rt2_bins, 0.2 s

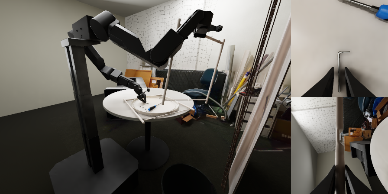R 452 -565 578, 88 46 -11, -15 5 -99, 16. L 383 -161 21, 25 -43 -87, -87 -49 0, 19. Camera -384 -854 409, 71 63 -31, 67 -75 0

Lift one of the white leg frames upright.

0 128 128 128 128 128 128 255 128 128 128 129 127 129 199
